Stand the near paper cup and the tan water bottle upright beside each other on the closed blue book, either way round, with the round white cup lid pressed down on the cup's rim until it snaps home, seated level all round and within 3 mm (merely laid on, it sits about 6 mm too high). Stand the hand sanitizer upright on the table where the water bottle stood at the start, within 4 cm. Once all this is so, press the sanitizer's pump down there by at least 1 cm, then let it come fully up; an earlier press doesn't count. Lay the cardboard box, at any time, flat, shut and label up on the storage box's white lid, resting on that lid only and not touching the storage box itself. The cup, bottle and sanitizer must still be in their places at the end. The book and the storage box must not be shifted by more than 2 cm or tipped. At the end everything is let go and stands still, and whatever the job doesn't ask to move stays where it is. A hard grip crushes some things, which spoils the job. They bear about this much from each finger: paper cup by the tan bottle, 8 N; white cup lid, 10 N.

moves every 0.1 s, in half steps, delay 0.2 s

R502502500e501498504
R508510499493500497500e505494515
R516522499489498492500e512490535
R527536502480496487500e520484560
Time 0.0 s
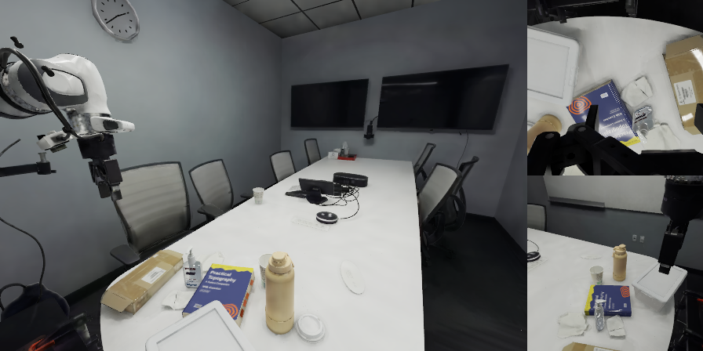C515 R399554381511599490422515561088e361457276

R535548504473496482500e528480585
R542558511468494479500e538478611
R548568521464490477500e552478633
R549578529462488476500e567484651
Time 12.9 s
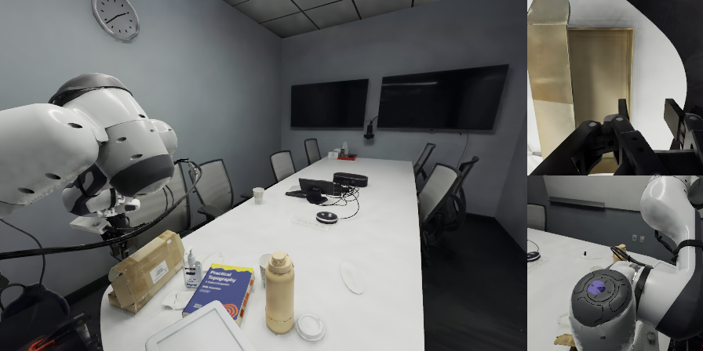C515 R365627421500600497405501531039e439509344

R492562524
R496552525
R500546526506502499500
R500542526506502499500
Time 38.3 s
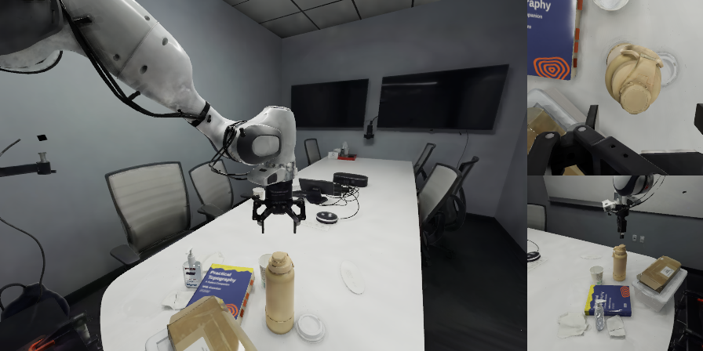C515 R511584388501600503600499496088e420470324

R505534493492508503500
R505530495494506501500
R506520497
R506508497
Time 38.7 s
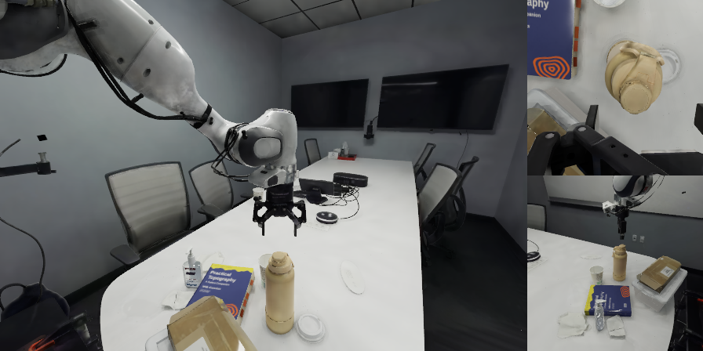C515 R511586387500600501600501494088e421471325

R506498497
R504494497
R499494496
R497496496
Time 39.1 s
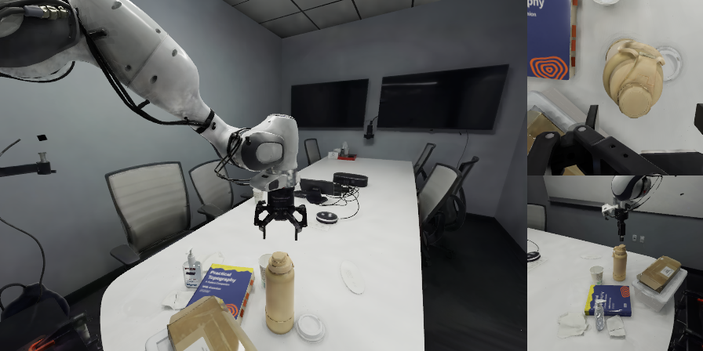C515 R512589387499600500600501492088e422472326

R495498497
R495498497
R495498497
R495498497
R495498497
R495498497
R496528499
R496558499
R498574500
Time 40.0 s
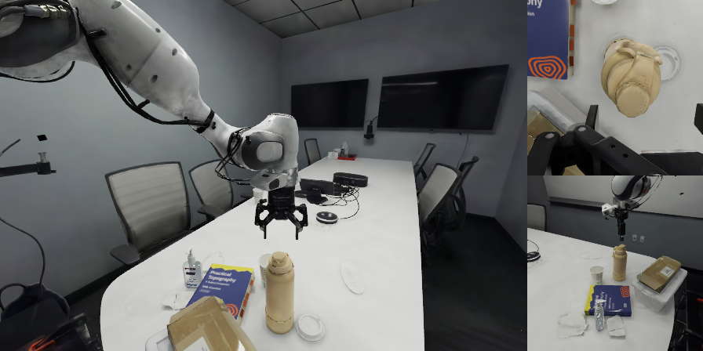C515 R512588387500600499600500493088e422473326

R505594503
R509604507
R513598508
R513584508
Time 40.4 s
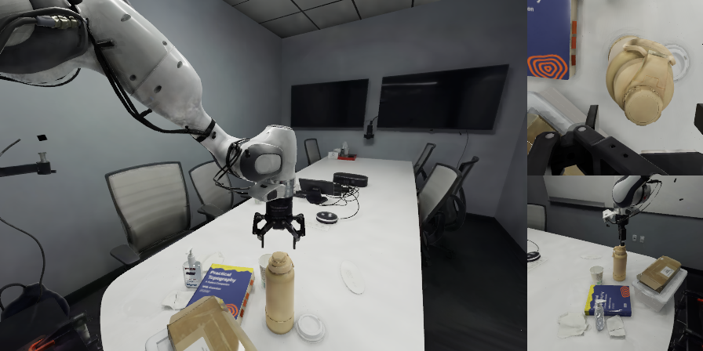C515 R510597386499600499600501493088e424475327

R515568508
R515548508
R516536510
R516524510
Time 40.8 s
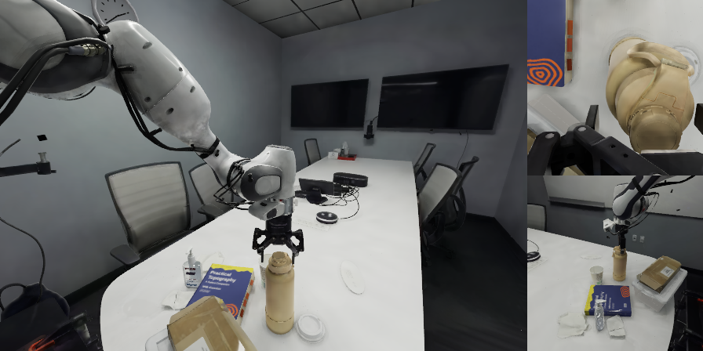C515 R510609386498600499600502493088e428479330

R518518509
R518514509504500497465
R518512509504500497465
R516512510504500497468
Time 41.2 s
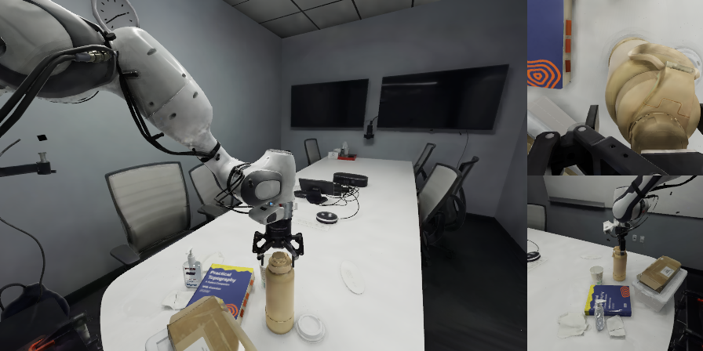C515 R510611386498600499600502493086e428480330

R513514508502500498479
R511514508502500498483
R511514508502500498483
R511514506502500498483
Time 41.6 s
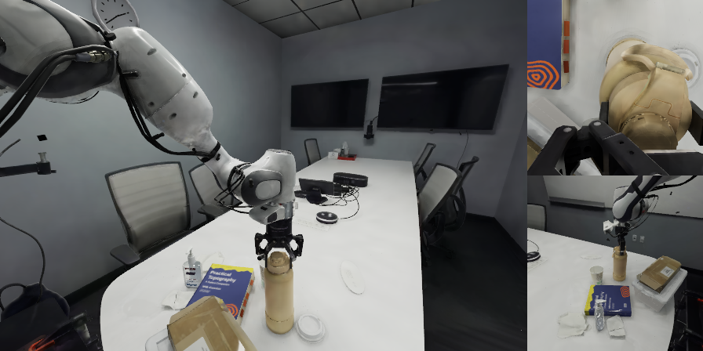C515 R510610386499600499600501493070e428480330

R511514504
R509514505
R509514505
R509514505
R501468506502494498490
R493424507502488498490
R472400515502472498490
R449380520502460500490
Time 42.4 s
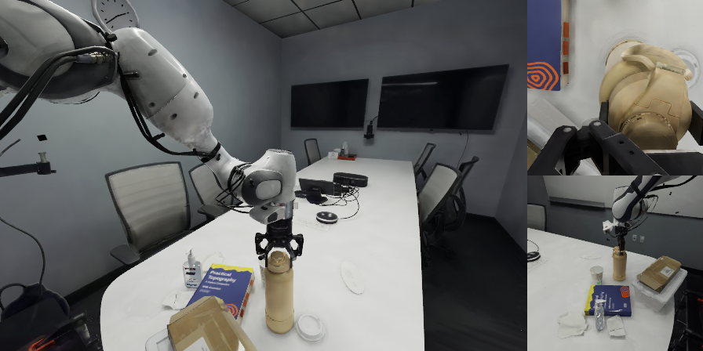C515 R511610387499600499600501493070e428480330

R424380520500450502490
R407392515498446502490
R400406508496444503490
R397416502496444503490
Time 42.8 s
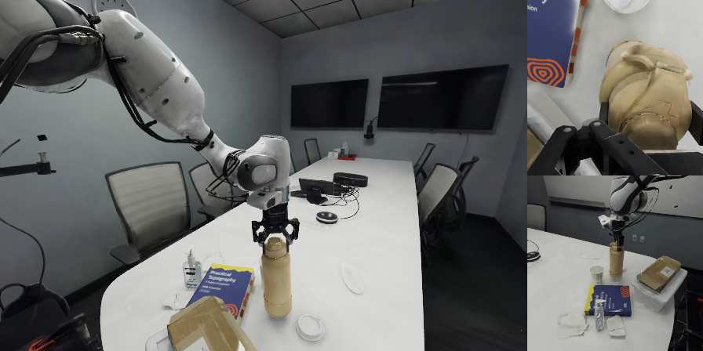C515 R506599393501600501599499514070e424475328

R397424500496442503490
R399428500496442503490
R397436500496442501490
R397442500496442501490
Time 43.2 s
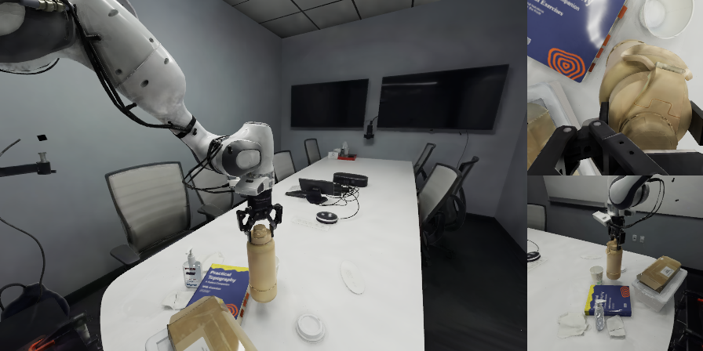C515 R496593397500600501593499537070e418470326

R397450500496442501490
R397456500496442499490
R399460500496442499490
R401462502498444498490
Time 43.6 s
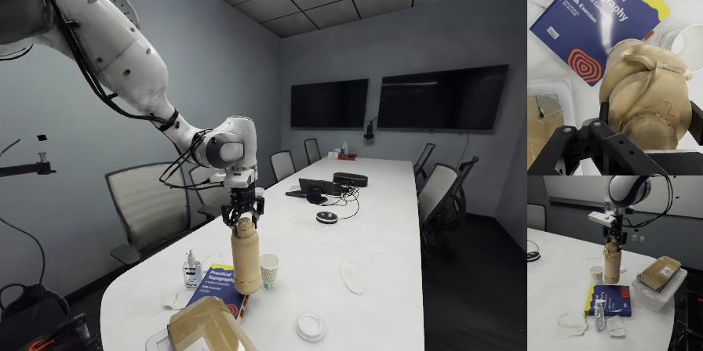C515 R483589402499600501579500561070e412466324

R408470493500444498490
R416478483499442496490
R426490465499442496490
R434500452499444496490
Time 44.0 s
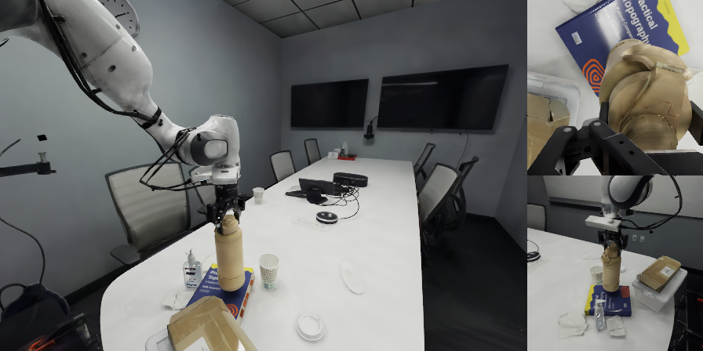C515 R470589405498600500560501580070e408463323

R454494455501458496490
R467500461501470496490
R479504469501480496490
R484506474501484496490
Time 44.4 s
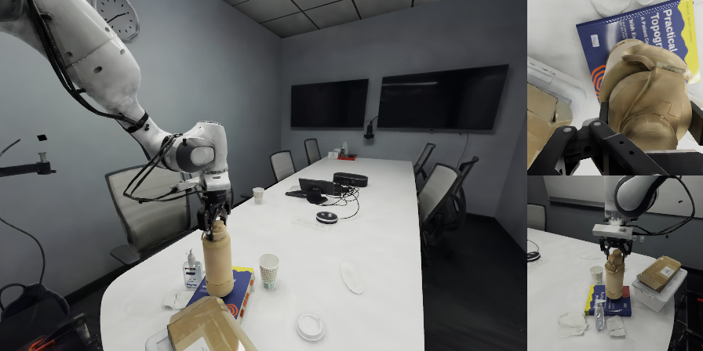C515 R461593402498600499539501592070e405462322

R489502480501488496490
R493502483501490496490
R496502486499492496490
R498502488499494496490
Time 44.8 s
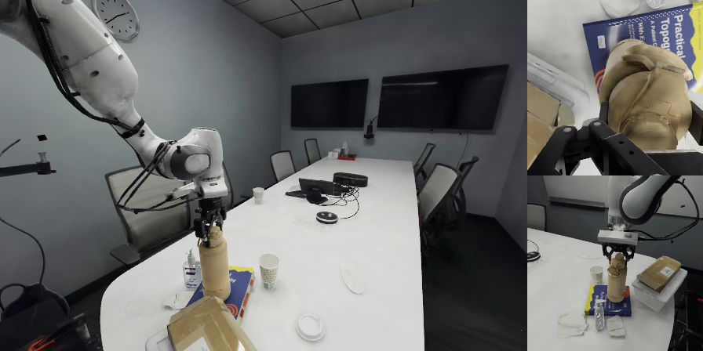C515 R459597400498600500534501594070e405461322

R500502490500494498490
R501502492
R500502490
R500504490
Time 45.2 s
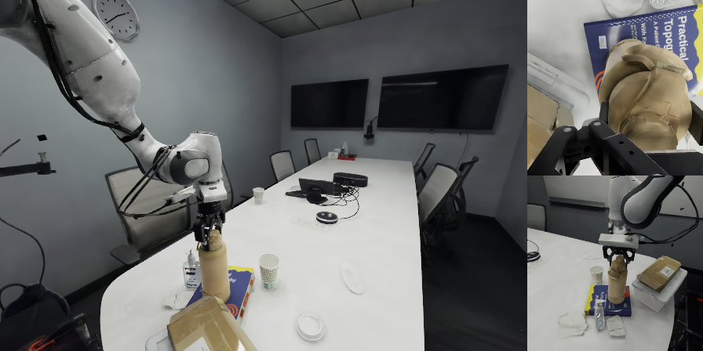C515 R458599400499600500533501595070e405462322

R500504490
R500504490
R500504490
R500504490
R500504490
R500504490
R500504490
R500504490
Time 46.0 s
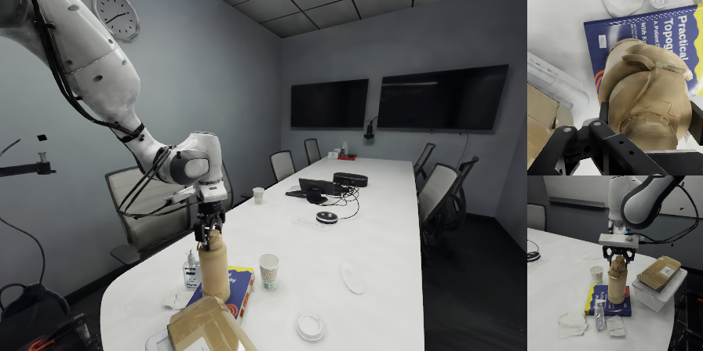C515 R459599400499600500532501595070e405462322

R500504490
R500504490
R500504490
R500504490
R500504490
R500504490500498498518
R498504490500498498518
R498504490500498498518
R496502490500498500510
R497498494
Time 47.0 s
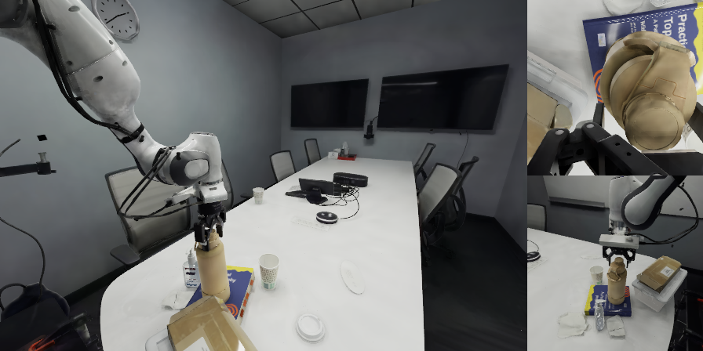C515 R459600399500600500531500595083e406462323

R497494496
R498494498
R498494498
R498494498
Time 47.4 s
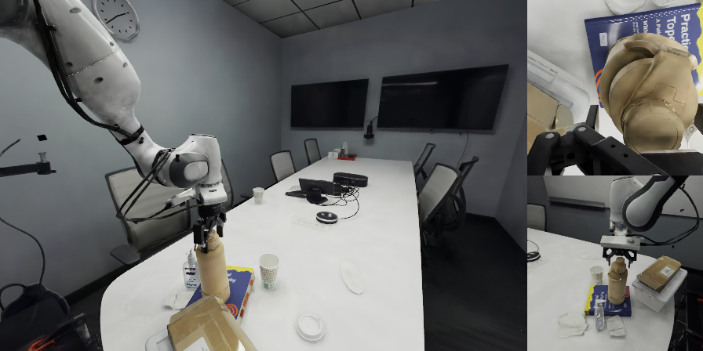C515 R459601399500600500531500595088e406462323

R498494498
R498494498
R498446500500502500500
R496400503
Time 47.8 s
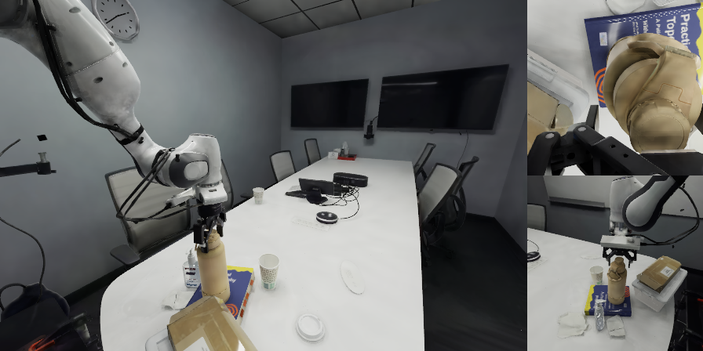C515 R459600399500600500530500595088e405462322

R525386494498510502500
R555388487498516502500
R578434479498518502500
R591484473499518504500
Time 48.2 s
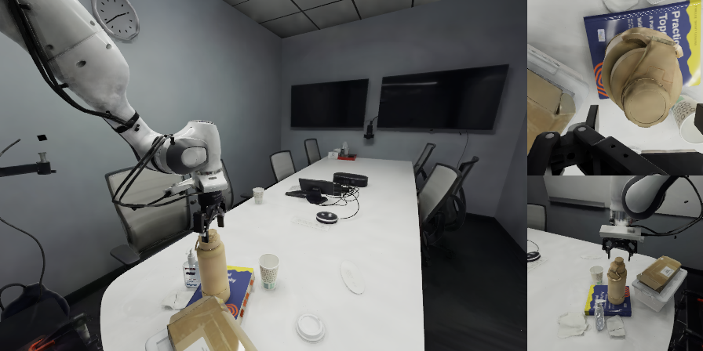C515 R462587399502600501534499594088e401459318

R593520475497518507500
R568532485497514507500
R568544493497514507500
R572550496497514507500
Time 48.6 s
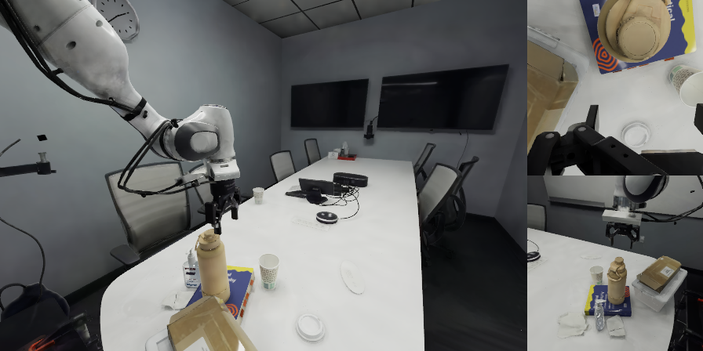C515 R473583393503600501541498591088e401459316

R585556497497516505500
R573548498499514504500
R575558500498516502500
R575566502498516502500
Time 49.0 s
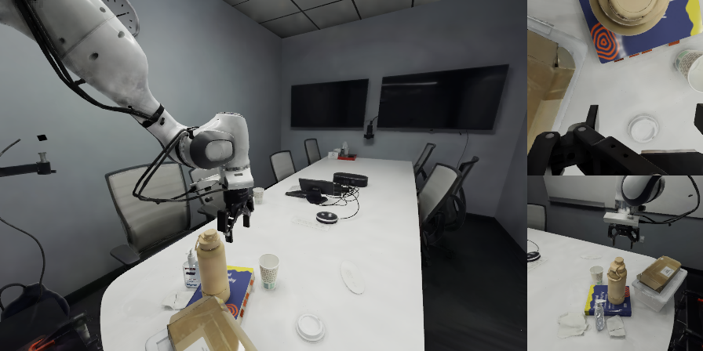C515 R482588390501600501547499588088e407462319

R581574501498518500500
R569566503500516500500
R571570503500518500500
R573574502498518500500
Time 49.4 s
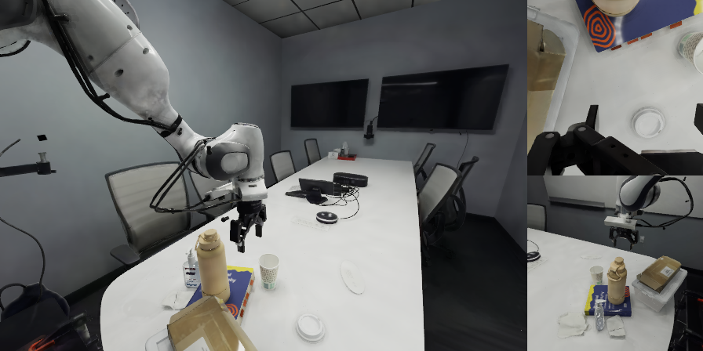C515 R491595388500600500552500585088e415466321

R579580501498520500500
R567570503498518498500
R571574503500518498500
R573578500500518498500
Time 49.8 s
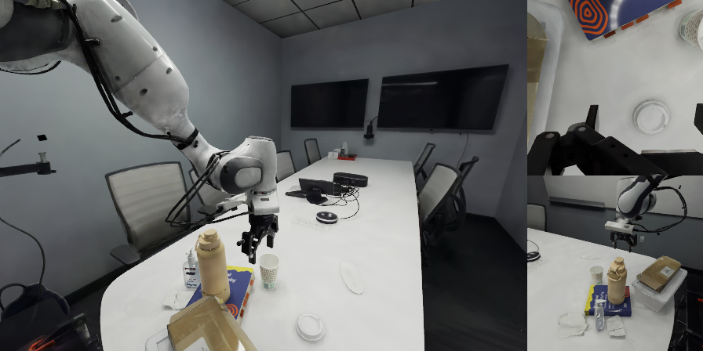C515 R500604386499600500559500581088e423472324

R579584499500520500500
R567572501498518500500
R569576501498518500500
R573580502500520500500
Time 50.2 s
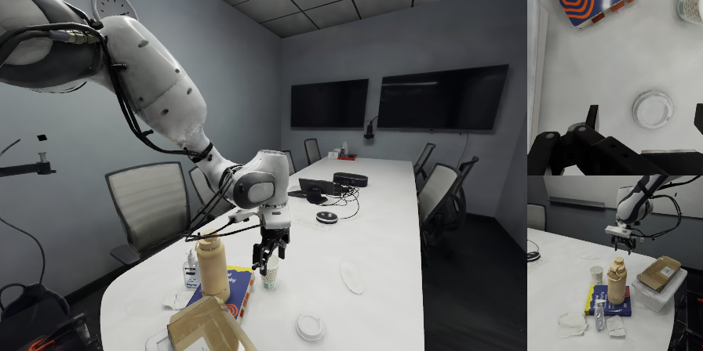C515 R507611384500600500563500577088e428478326

R579586499500522500500
R567576501500518500500
R567580501500518500500
R567584503502520500500
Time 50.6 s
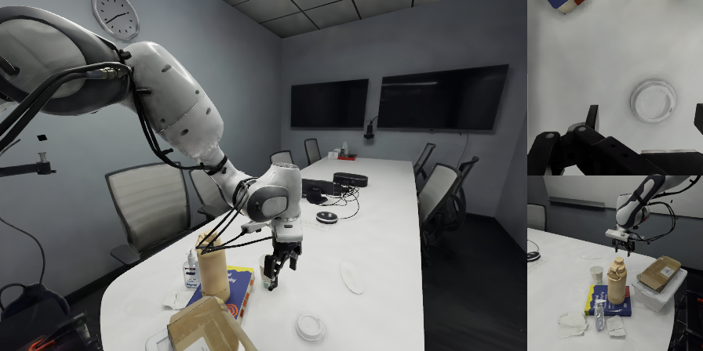C515 R517621381500600499569501572088e435487329

R571592503502522500500
R559580505502518500500
R558588505502518500500
R556592505502518500500
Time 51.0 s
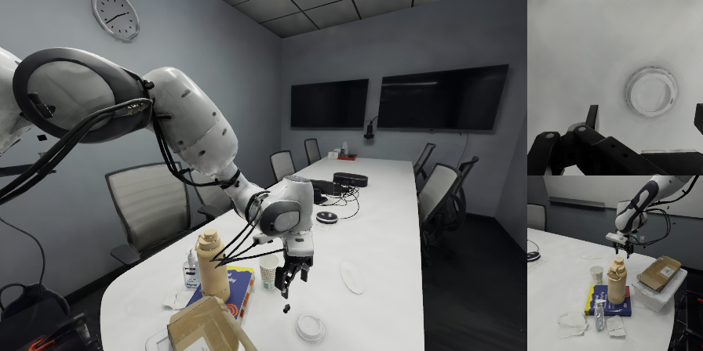C515 R523628380500600499573501569088e440494330

R554594508502518500500
R550590506502516500500
R542584507502514502500
R532574509502514502500
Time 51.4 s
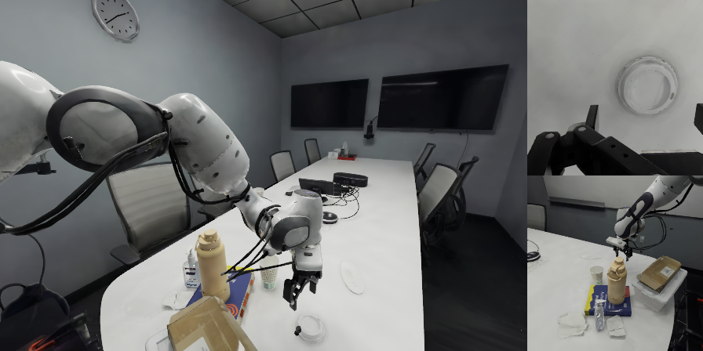C515 R530638379500600499576500565088e445504331

R526564510502512502500
R520556509500512502500
R515550508500510502500
R513546506500510502500
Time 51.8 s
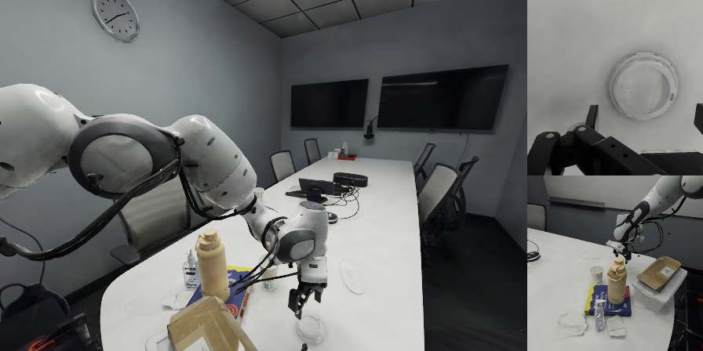C515 R533645379500600500578500563088e448512332

R511544504500510502500
R509544503500510502500
R509544503500510502500
R507538503500508502500
